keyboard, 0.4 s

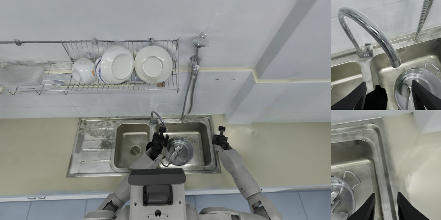R 418 1340 508, 10 77 63, 99 0 -15, 27. L 5 1235 486, 17 58 79, 97 5 -25, 56. Camera 1518, 2 88 48, 100 -2 0

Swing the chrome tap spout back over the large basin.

L> r2 s1
